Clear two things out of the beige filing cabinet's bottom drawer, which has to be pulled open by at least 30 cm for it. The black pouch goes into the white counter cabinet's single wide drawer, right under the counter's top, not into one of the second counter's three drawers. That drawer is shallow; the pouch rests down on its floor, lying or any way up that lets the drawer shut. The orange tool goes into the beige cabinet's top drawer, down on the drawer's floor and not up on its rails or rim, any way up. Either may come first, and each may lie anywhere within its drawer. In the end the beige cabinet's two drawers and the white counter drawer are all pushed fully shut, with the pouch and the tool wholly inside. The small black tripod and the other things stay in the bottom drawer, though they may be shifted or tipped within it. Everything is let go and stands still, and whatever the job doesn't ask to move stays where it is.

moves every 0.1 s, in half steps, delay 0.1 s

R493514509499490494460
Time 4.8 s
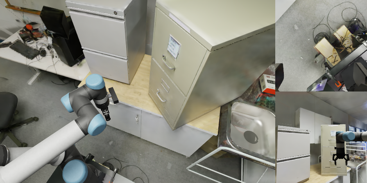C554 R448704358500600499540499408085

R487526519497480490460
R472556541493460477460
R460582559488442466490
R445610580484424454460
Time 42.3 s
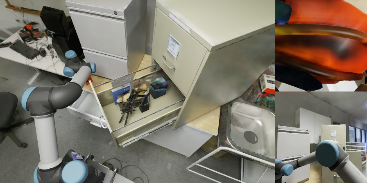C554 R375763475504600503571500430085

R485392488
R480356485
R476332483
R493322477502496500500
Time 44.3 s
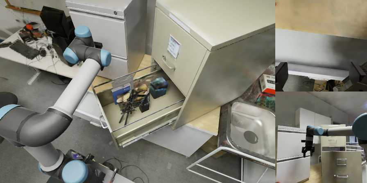C554 R428686432499599511597503477075

R664414360514456498500
R666424358514458498500
R666434356516458500500
R666446354516458500500
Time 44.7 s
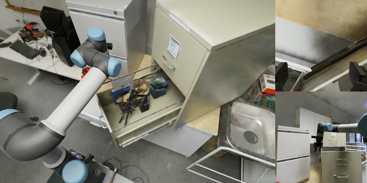C554 R448676416497599516600504495075

R669456353518458500500
R669470351518460500500
R669480351520460501500
R669498353522460501500
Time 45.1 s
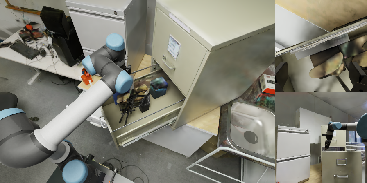C554 R470671399493597521599504513075

R668512355522460501500
R663536366524462501500
R657554377524464501500
R638580405522468501500
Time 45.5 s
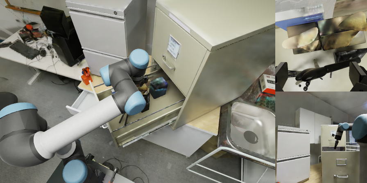C554 R491673382488595528596503529075

R622600429522470503500
R594622462518476502500
R572636487516480504500
R544626504512486504500
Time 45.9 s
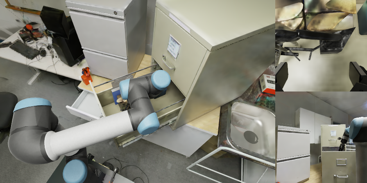C554 R506684372483592535591501541075

R524612515508492503500
R510578513504496501500
R503548510
R499526508
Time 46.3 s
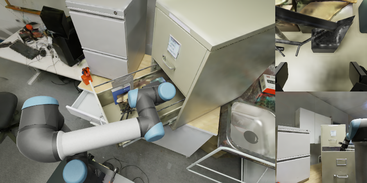C554 R510698373481591537589500545075

R497512506
R497504504
R497500504
hold
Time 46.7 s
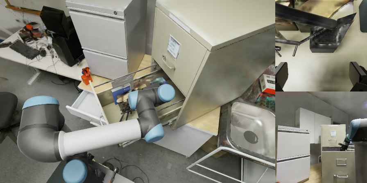C554 R511700374481591538589500545075

hold
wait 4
R499514508
R498530516
R496558532
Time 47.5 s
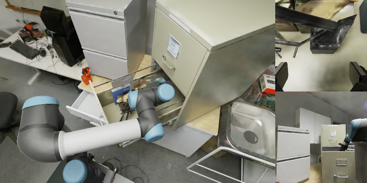C554 R510701374481591538589500545075

R494582544
R491596549
R489602551
R488602547
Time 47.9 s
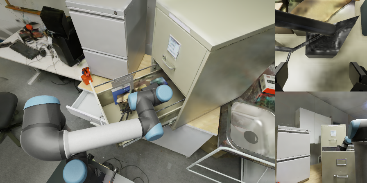C554 R510708379481591538589500545075

R484598542
R483588536
R484580532
R484568526
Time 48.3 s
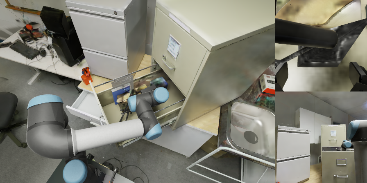C554 R508720384481591538589500545075

R487560522
R490544517500498502460
R492530511500498502460
R495520505500500502460
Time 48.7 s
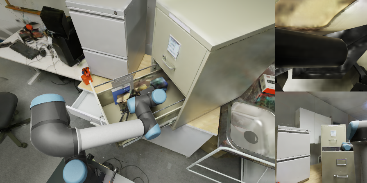C554 R507726387481591538589500546075

R497512504
R498508502500500500460
R498506500500500500460
R498506500500500500460
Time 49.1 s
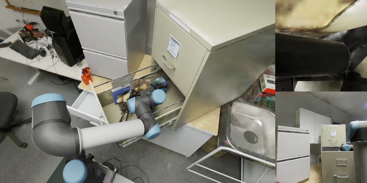C554 R507728388481591538589500546047

R498504498500500500460
R498502498500500500460
hold
hold
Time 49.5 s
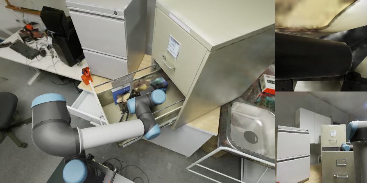C554 R507728388481591538589500546048

hold
R510496487494500497490
R523490475489500494490
R537480461483500492490
R551470450479500489490
R551442448479498487490
R549418450483498488490
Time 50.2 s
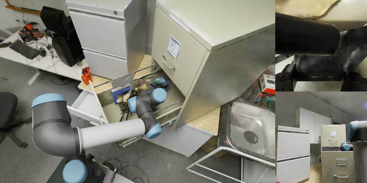C554 R510727384483593532589500546048

R544376453481494477490
R542340453480490469490
R529314465475486458490
R517300476472480450490
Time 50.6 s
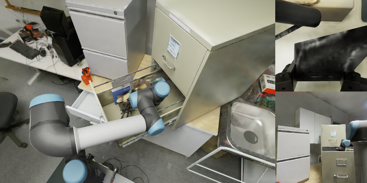C554 R515715379490597524588497548047

R489296505469476443490
R468298526468474439490
R436306556468472439490
R413316577468472437490
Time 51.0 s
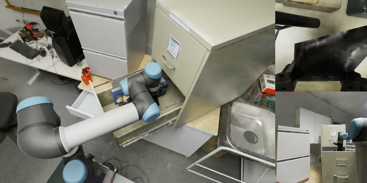C554 R515693379509599511581486557048

R389334594470470440490
R371350606470470440490
R354370614471470442490
R343386619473470444490
